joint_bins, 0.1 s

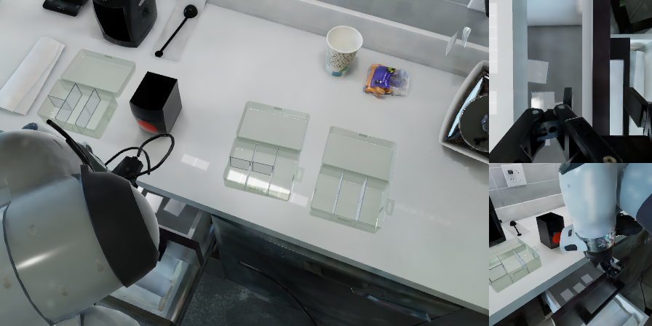R joints 17 1 13 -152 -27 140 -21, 335 144 -17, -1 -34 -94, -96 27 -9, 53. Camera -1 -151 962, 45 4 -89, 9 -100 0

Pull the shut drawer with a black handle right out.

128 128 128 128 128 128 128 160
